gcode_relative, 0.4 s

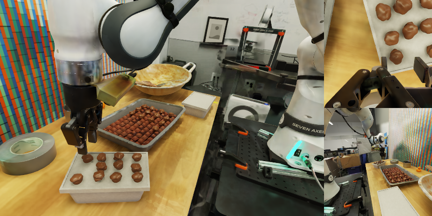R 521 408 113, -1 1 -100, -30 95 1, 42. Camera 213 680 414, 35 -83 -43, -90 -43 9

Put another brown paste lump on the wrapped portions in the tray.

G91 G1 X-0.1 Y0.0 Z-0.5 A0.0 B0.0 C0.0 S41.1
